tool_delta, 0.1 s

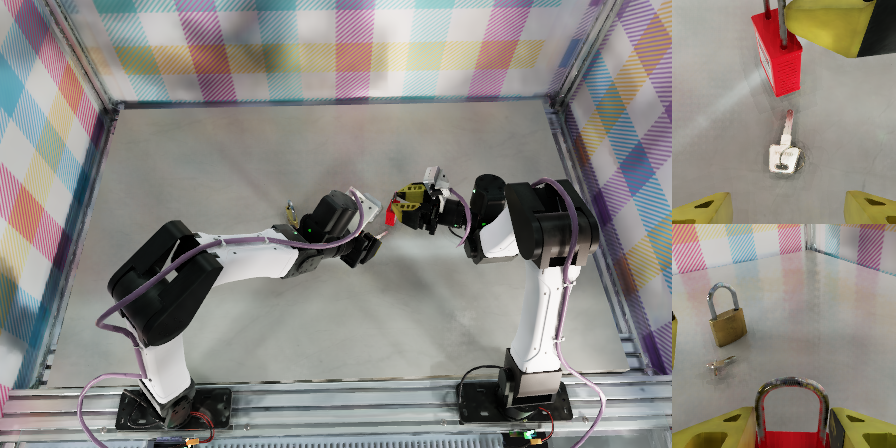R 135 864 571, -94 10 34, 35 8 93, 29. L 56 870 494, 53 68 51, 73 -5 -68, 44. Camera 948, 0 86 51, 100 0 0

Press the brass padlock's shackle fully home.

R498507513498504492471 L491470481514486479501
